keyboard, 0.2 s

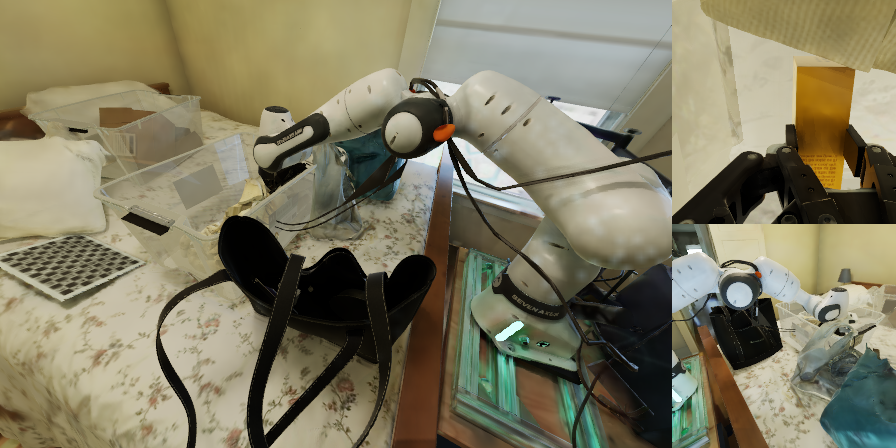R -236 531 802, -21 97 10, -44 -1 -90, 37. Camera 603, 4 62 78, 100 -6 0

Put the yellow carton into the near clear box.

> x37
